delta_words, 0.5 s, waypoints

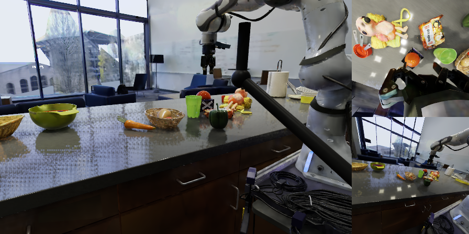R 187 63 1271, 1 100 0, -54 0 -84, 87. Camera 279, 0 24 97, 100 0 0

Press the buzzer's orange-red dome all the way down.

done
